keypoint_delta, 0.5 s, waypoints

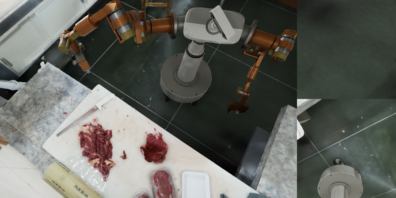R -396 1004 635, 0 100 0, -49 0 87, 84. L 791 1660 541, -5 97 -23, -99 -1 17, 84. Base. Head -47 40. Camera 1141, 0 93 38, 100 0 0

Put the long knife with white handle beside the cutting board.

R500500500501500500500500500 L500500500504500499496500501 B505506528
